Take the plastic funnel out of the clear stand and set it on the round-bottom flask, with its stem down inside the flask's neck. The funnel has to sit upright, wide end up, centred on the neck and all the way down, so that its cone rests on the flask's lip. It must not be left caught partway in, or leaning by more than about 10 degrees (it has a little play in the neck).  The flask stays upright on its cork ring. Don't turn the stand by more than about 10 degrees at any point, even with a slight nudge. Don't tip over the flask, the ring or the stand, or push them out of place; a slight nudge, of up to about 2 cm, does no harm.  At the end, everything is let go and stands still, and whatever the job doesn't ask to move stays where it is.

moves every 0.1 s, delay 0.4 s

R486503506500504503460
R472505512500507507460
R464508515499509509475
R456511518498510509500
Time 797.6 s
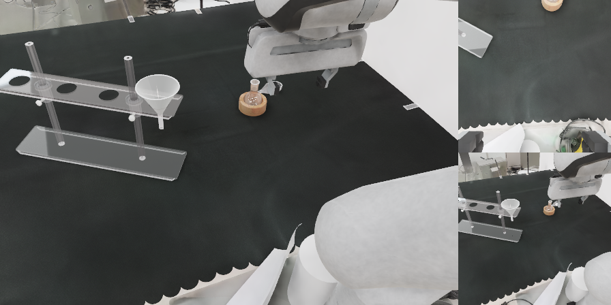C544 R537605402499600499595501530079e571517293

R452513521497511509507
R453513521497511509500
R453514522497511509500
R452514523497512510500
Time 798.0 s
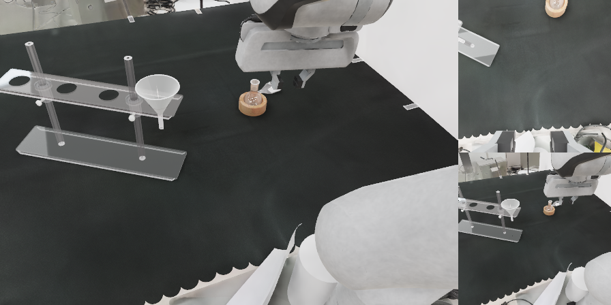C544 R530605405491600501597509523034e570516297

R454514521497511510500
R453514522496512510500
R452515522497512510500
R454515521497511509500
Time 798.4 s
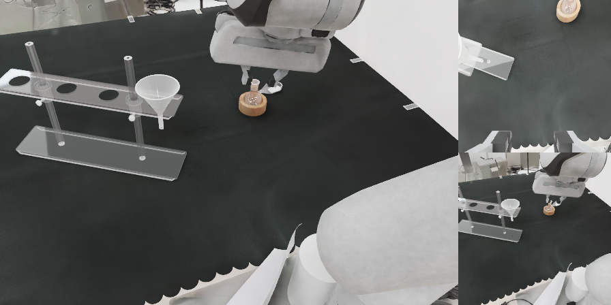C544 R517608410480598503597519513034e568513306

R453516521497511509500
R453517521497511509500
R455517521497511509500
R466514516497508507500
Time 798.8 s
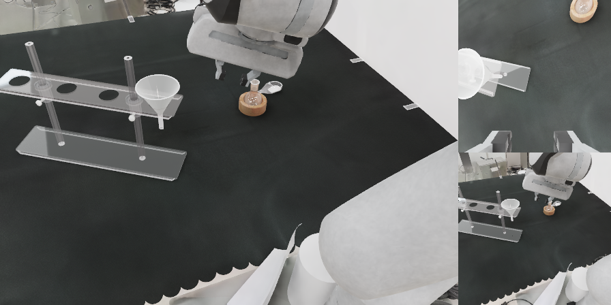C544 R505611416470595504595530502034e564511316

R471515514498507506500
R475514512498507505500
R476513511499506505500
R478512509499505504500
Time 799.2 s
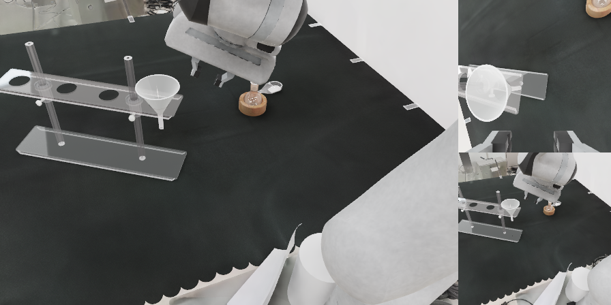C544 R493614420462592506592539493034e559511325

R481512508499503503500
R483511508499502503500
R485510508499502503500
R485510507500502503500
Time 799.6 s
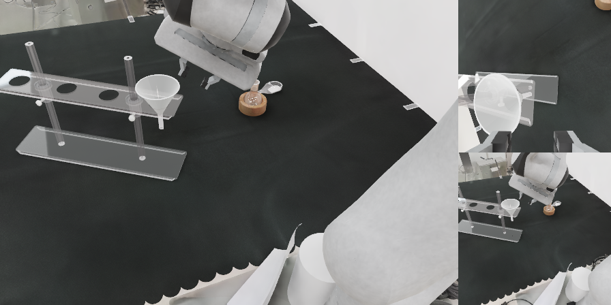C544 R488617423458590508589543486034e556511330

R485510507
R487509506500501502500
R489508505
R492507504
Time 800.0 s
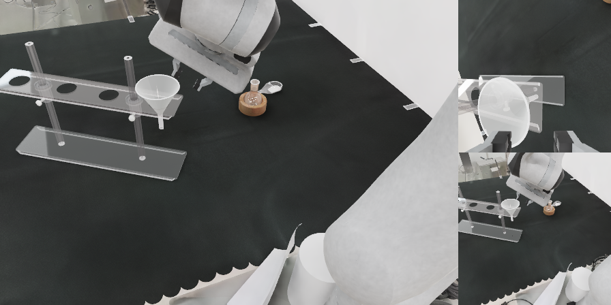C544 R485618424455589509587545482034e554512333

R493506503
R494505503
R494505502
R495505502
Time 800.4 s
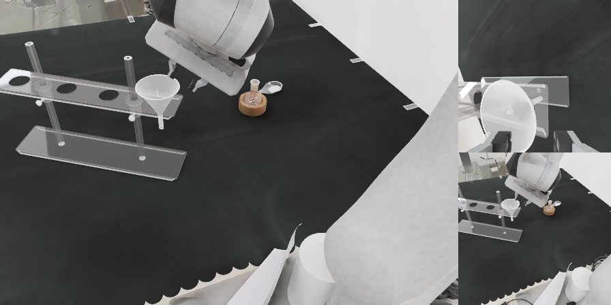C544 R483619425454589509586547481034e553512335

R496504502
R498502501
hold
hold
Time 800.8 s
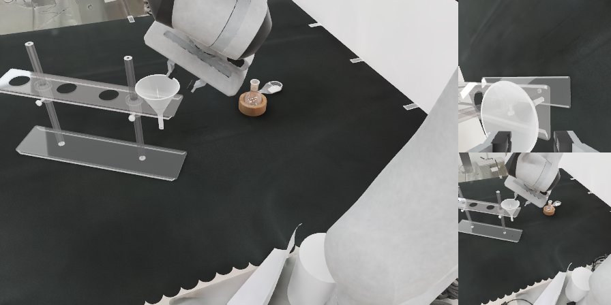C544 R482620425454588509586547481034e552512336

hold
hold
hold
hold
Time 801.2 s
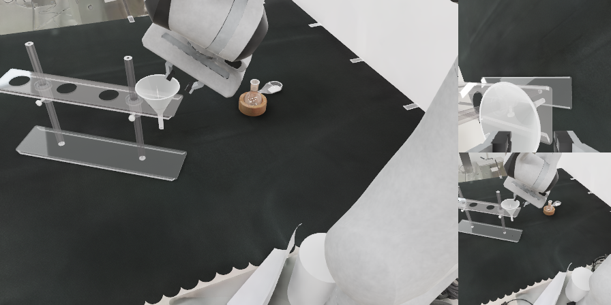C544 R481620426454588509586547482034e551513337

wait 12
R498508500
R495513501
R493517502
R491519503501499499500
R491519504
R490517505
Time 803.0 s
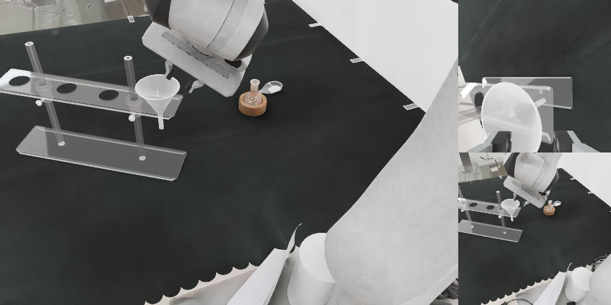C544 R481621425453588509586548481034e551513337

R491514506
R491512506501500499491
R491512506501500499491
R491512505
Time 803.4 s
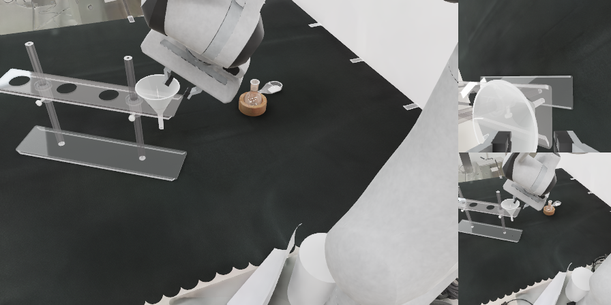C544 R480625425454588509586547482034e549513339

R491510506500500500505
R492508506
R493506507
R493505507
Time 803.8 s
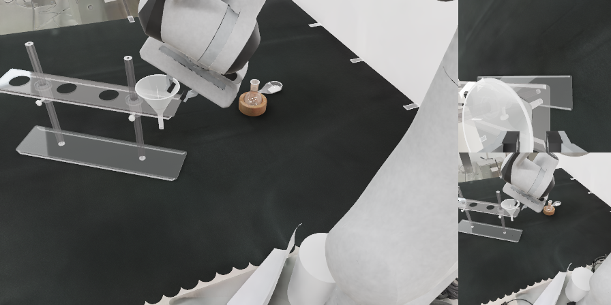C544 R480627424455589510587546481023e548514340

R493504507
R493504507
R494504506
R496504505
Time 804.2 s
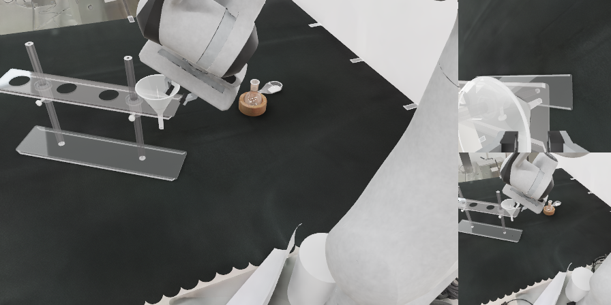C544 R479628424454589509586546481023e547514341

R498503503
R499501501
hold
R500498499
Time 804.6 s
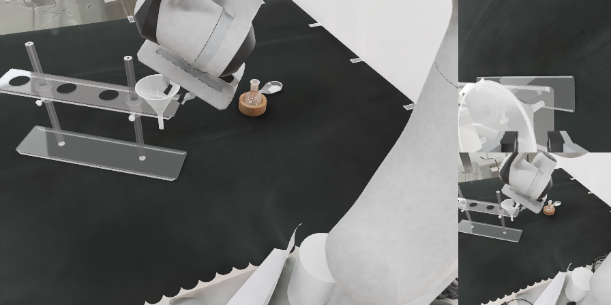C544 R478629426454588509587547481023e546515342

R501498499
R501498499
R501498498
R501498498
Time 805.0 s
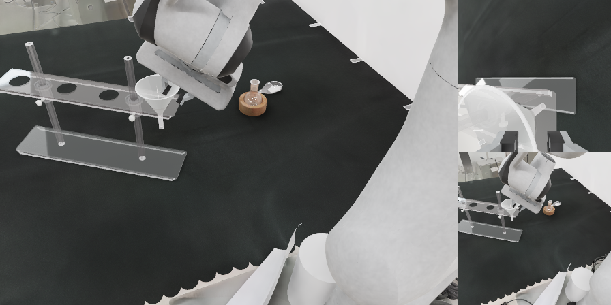C544 R477629426454588510587547482023e546515343

R501498498
R501498498
R501498498
R501498498
R501499498
R501500498
R502501498
R502501498
R502501498
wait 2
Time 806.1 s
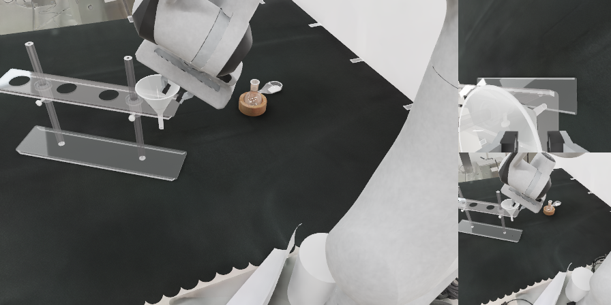C544 R477629426454588510587547482023e546515343

hold
hold
hold
hold
R500500500500500500477
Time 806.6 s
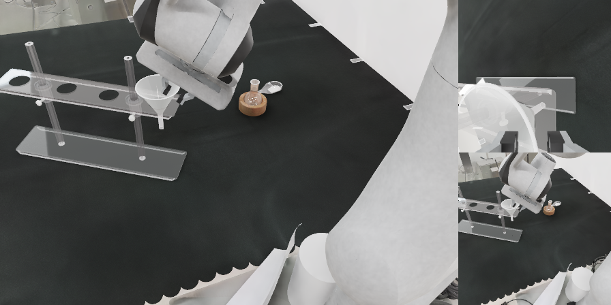C544 R478629426454588510587547482023e546515343

R500500500500500500477
R500500500500500500491
hold
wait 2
R503491498
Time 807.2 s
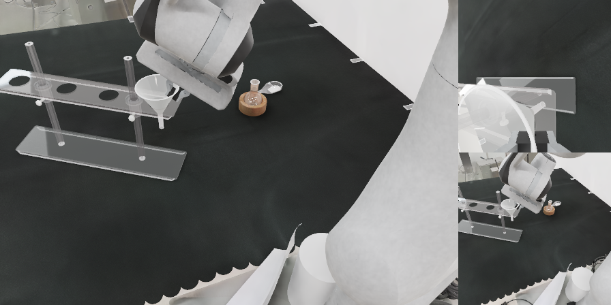C544 R478629426454588510587547482003e546515342

R507481495
R506479497
R504481500
R503487501
R504494502
R504499502
R505501502
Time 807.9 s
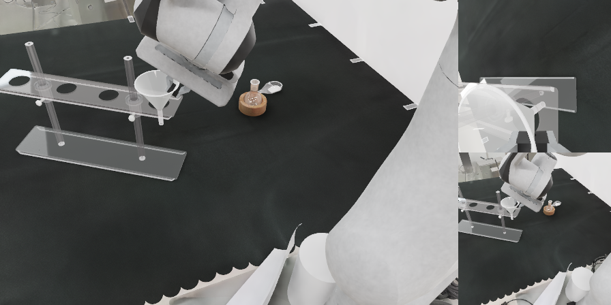C544 R478624425453588511586548482003e548514340

R505501502
R504500502
R503500502
R502499501
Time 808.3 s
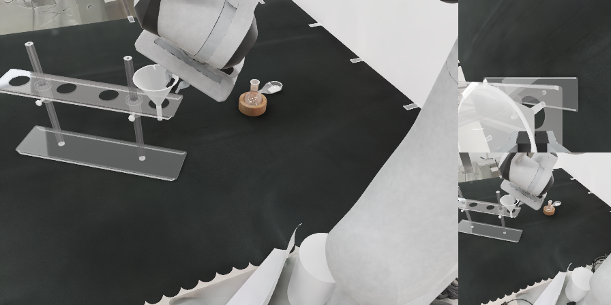C544 R478623425453588511586548482003e549513339

hold
R499498501
R499499501
hold
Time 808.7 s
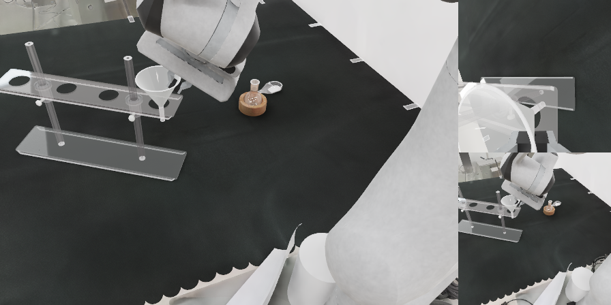C544 R479623425455589510587546482003e549513339

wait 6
R501479498
R504459495
R504443495
R504435494
R513447505
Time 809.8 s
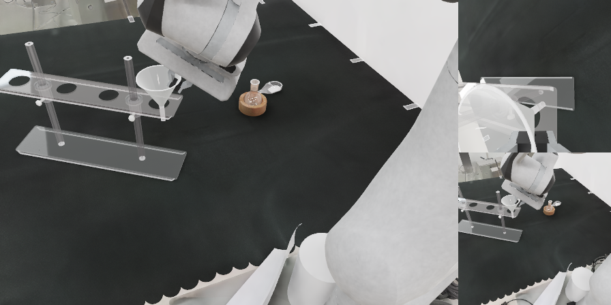C544 R479623426455589509587546482003e550513337

R521462516
R523479521
R525494528
R525503532499499500498
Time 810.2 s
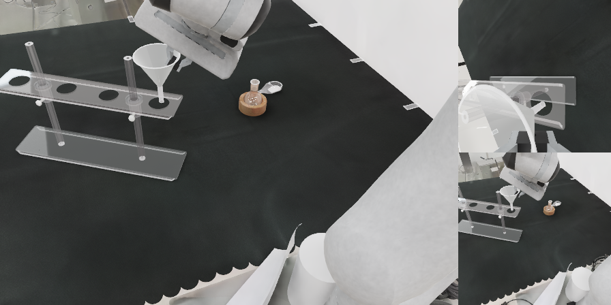C544 R480605425454588510587547482003e555512331

R523508534
R524513537
R523516540
R521516539
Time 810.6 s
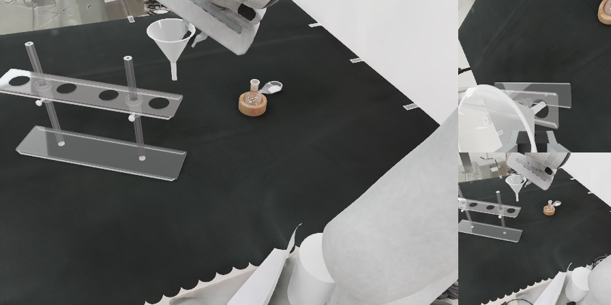C544 R488599432454588510586547480003e558511329

R521517539
R522518539
R521518537500497501498
R521519538499498502498
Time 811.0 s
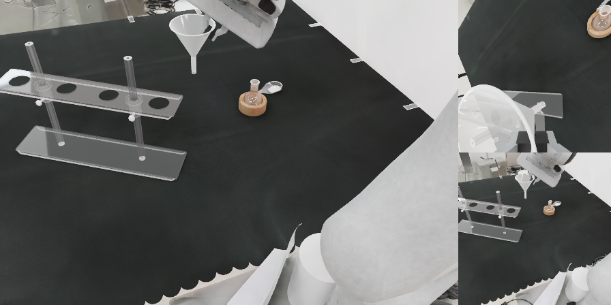C544 R498602442455589510586546479003e557512334

R521520539499498503498
R519520538500498503498
R519522538500497502498
R519524539501497502498
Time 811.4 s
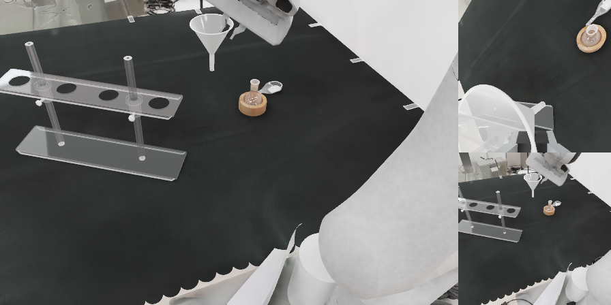C544 R507606452456589509587545479003e556513342

R518523537501498503498
R519525538501498503498
R520527538500498503498
R518526537500498502498
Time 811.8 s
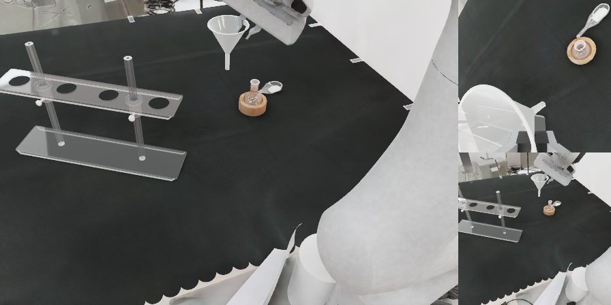C544 R515611461456589508587545479003e554516350

R518529538501498502498
R517530538501498502498
R515529535501497503498
R509523528501497503498
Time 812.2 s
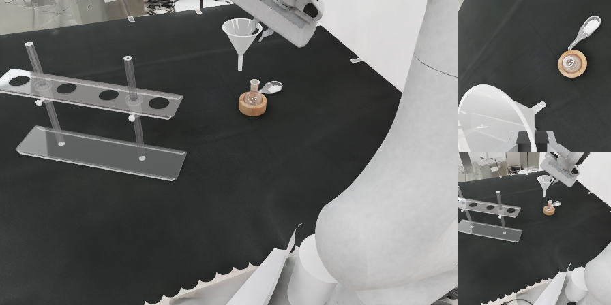C544 R524617470455589508586545479003e554520359

R506522525502498503498
R503520521502498502498
R501519518502498502498
R501518517502498502498
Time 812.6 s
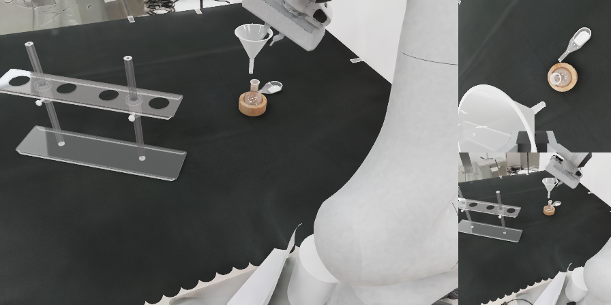C544 R531624478455589507587545479003e553525368

R500516515502498503498
R500514514502498503498
R499513513502498503498
R499512512502499502498
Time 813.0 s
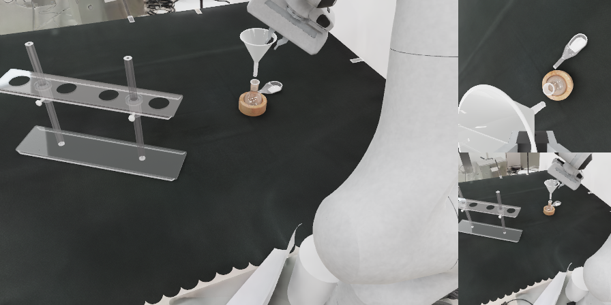C544 R533629482455589507587545479003e553528372

R499512512502499502498
R498511511502499503498
R497509510502498503498
R496508509502498503498
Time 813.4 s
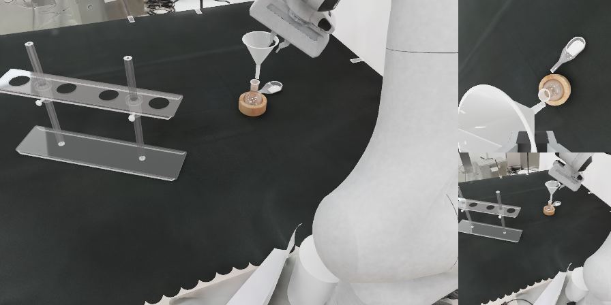C544 R535632484455589507587545479003e553530375

R495506507502498502498
R494505507502499502498
R494505506502499502498
R494505506502499502498
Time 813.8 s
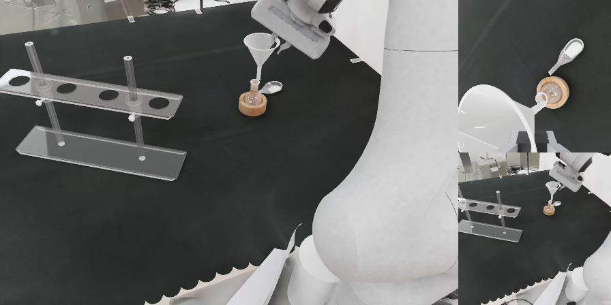C544 R536633485455589507587545479003e554531376

R494505505
R495504504
R497503503
R499501502
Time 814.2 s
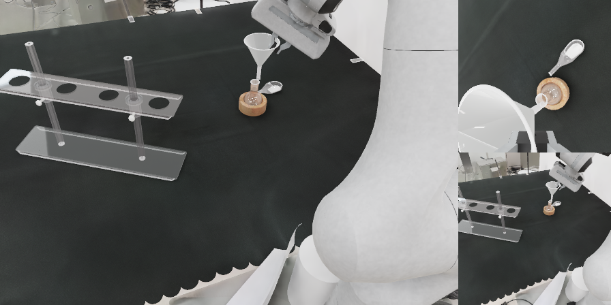C544 R535633485454589507586546480003e553532377

hold
hold
hold
hold
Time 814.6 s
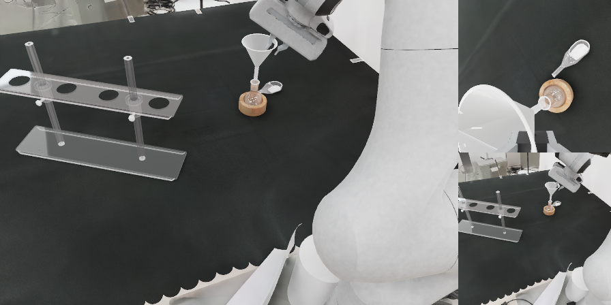C544 R534635486453588507586547481003e553533378

hold
hold
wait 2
R499501498
R498503497
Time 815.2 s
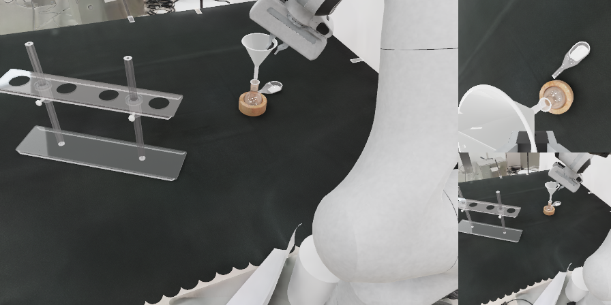C544 R534634487453588508586547481003e553533378

R498503497
R499503497
R500503497
R500503497
R500502497
R500501498
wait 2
